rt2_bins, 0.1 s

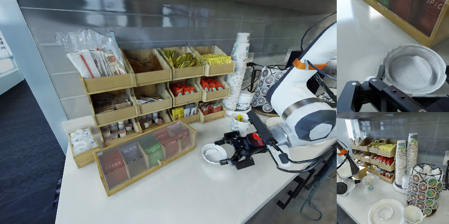R 519 79 30, 71 53 -47, 63 -77 9, 87. Camera 378 476 418, 63 -62 -47, -71 -71 -2

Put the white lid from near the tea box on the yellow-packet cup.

0 126 129 132 107 114 145 122
